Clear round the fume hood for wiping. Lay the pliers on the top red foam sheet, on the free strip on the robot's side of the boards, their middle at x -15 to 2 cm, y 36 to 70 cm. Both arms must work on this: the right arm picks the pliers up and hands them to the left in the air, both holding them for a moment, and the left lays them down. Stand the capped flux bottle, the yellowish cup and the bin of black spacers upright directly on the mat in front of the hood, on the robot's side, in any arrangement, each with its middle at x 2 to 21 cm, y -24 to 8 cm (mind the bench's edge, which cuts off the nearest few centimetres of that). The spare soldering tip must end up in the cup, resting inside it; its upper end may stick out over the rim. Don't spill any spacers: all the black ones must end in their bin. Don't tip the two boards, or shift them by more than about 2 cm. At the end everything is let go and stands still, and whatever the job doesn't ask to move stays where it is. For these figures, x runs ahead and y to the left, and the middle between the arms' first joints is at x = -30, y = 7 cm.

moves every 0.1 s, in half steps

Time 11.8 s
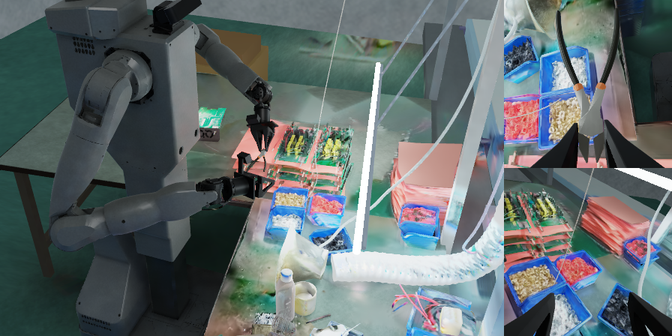C534 R513770626580522556560480423057e365782582 L510783692501568427408529526021e439730814

R539528501542538546491 L492526726508498529490e337504495
R551540501532538552484 L486534745508496533490e338512486
R565550504524536555490 L485540752510496533490e357514481
R590564508510532552487e620536591 L487546734508494529490e389518476
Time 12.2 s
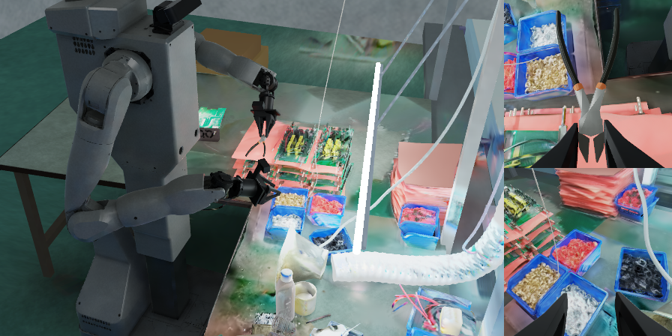C534 R522780625581542541539513409037e374788599 L510787725490571430405514528021e421732813

R609578514498528554494e647520502 L489548700507494525490e425524476
R619586517485520546500e674484363 L494554632504494518490
R625600506470514547500e698456307 L497556573500498513490
R636630483457518552500e723438311 L505552543500500506490e501548472
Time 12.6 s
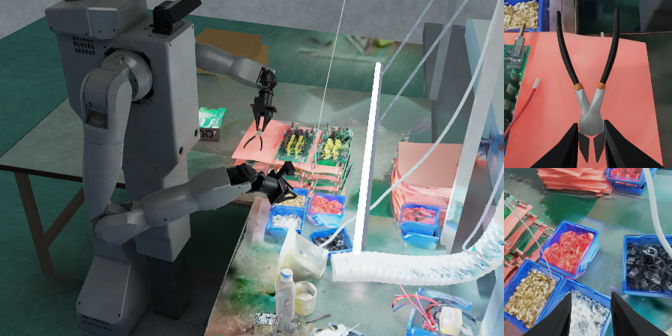C534 R536788631576555534528520406032e393790596 L507799751482571432403500526021e413736810

R650652484448518557500e751424335 L510556533e500562464
R646654486448516555500e752414356 L514548514e495560463
R644656474445518554500e747412383 L502538499
R628648465449516548500e723412394 L502516499
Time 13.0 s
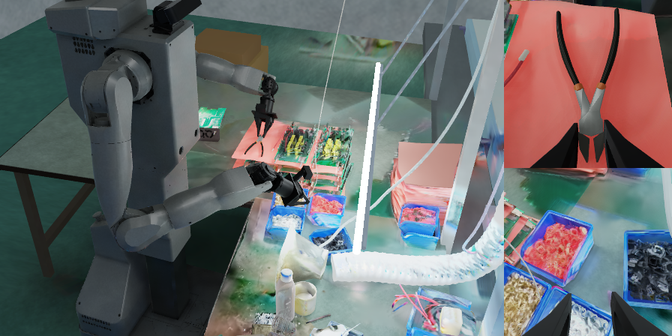C534 R547798636569566529524517404032e410787586 L508807754483571431403500525021e413744805

R612638456453516540500e697414403 L505502502
R592616448457514535500e662422418 Le499512492
R571590444465512526500e627434435 Le499512492
R557562445471512519500e594448449
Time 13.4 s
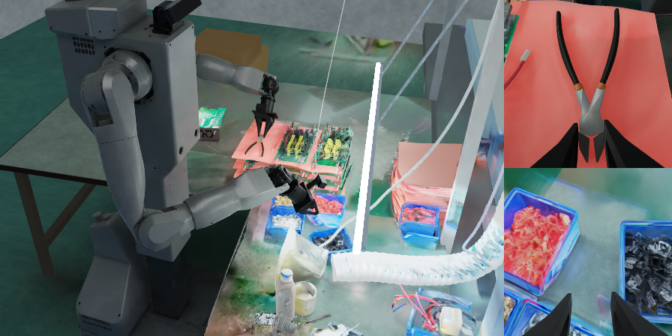C534 R555811636560578518520507402032e425781579 L509807754482571432403501526021e413745804

R542536451479508512500e564462464
R528510465489504504500e533478480
R514496480
R501502491
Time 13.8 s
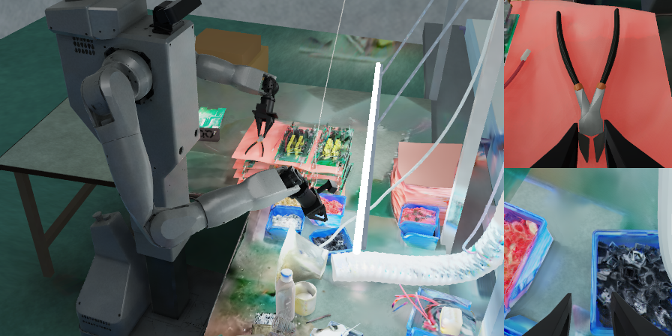C534 R561812630558581510517501401032e434776575 L509807754482571432403501526021e413745804

R495508498
R497506497
R499504496
R499502496
hold
